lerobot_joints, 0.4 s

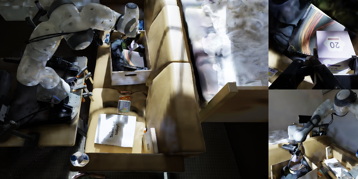R joints -2 40 40 -109 -35 137 111, 509 367 48, 0 3 -100, 79 61 2, 51. Camera 508 -536 1063, 1 46 -89, 100 -2 0
{"j1.pos": -2.0, "j2.pos": 40.4, "j3.pos": 39.8, "j4.pos": -109.0, "j5.pos": -35.4, "j6.pos": 136.6, "j7.pos": 111.2, "grip.pos": 58}

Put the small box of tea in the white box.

{"j1.pos": 15.8, "j2.pos": 51.2, "j3.pos": 31.9, "j4.pos": -91.8, "j5.pos": -33.3, "j6.pos": 132.0, "j7.pos": 138.9, "grip.pos": 57}
